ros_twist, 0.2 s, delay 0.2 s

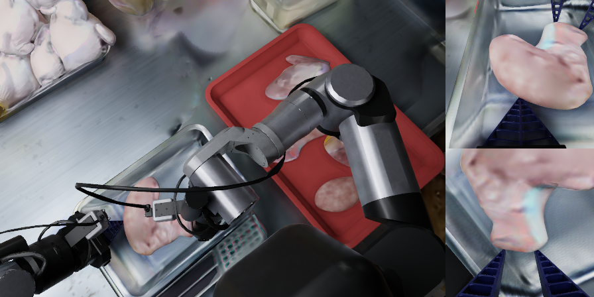R 291 -23 135, 10 22 -97, 86 -51 -3, 45. L 387 124 132, 6 -76 -65, -100 -1 -9, 0. Camera 141 23 1026, 26 -20 -94, -61 -79 0

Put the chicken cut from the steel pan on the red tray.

right_twist: {linear: {x: 0.010, y: 0.015, z: 0.032}, angular: {x: 0.00, y: 0.00, z: 0.00}}
right_gripper: {position: 0.044}
left_twist: {linear: {x: -0.012, y: -0.018, z: 0.031}, angular: {x: 0.00, y: 0.00, z: 0.00}}
left_gripper: {position: 0.000}
